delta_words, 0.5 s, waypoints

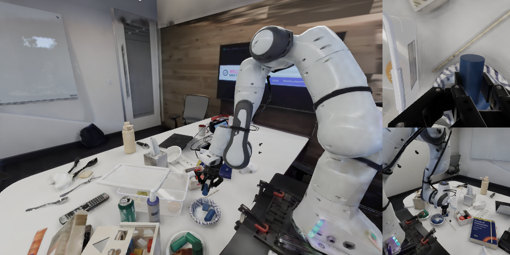R 90 558 630, -22 98 -2, 97 21 -11, 29. Camera 654, 1 34 94, 100 -3 0

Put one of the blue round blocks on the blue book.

R right 32 up 12 away 208 tipnear 3 cw 10 tipright 8 close 29
